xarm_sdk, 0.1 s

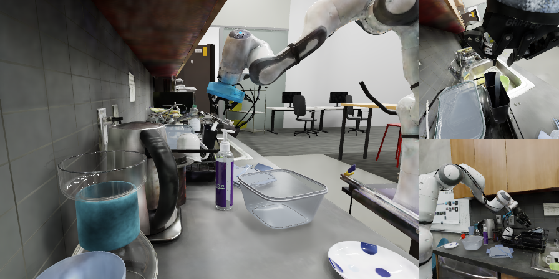R 614 -338 231, 14 -61 -78, -94 16 -29, 38. Camera 701 722 304, -4 -98 -19, -100 4 0
arm.set_servo_cartesian([613.8, -337.6, 231.4, -159.3, -33.6, -111.2])
arm.set_gripper_position(362)

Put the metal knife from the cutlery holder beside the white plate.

arm.set_servo_cartesian([615.9, -338.4, 229.5, -159.6, -33.9, -111.1])
arm.set_gripper_position(359)
